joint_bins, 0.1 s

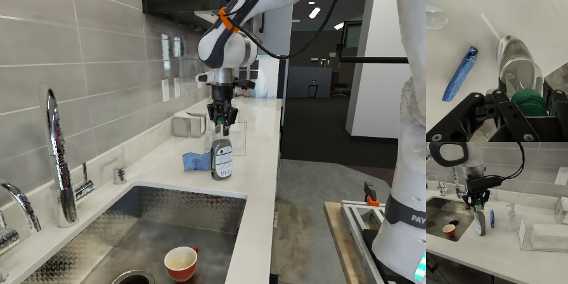R joints -8 15 -28 -118 11 132 -95, 473 -339 178, 0 0 -100, -78 62 0, 40. Camera 287 548 427, 23 -93 -30, -97 -24 0

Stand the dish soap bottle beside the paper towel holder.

128 125 128 130 125 122 130 1
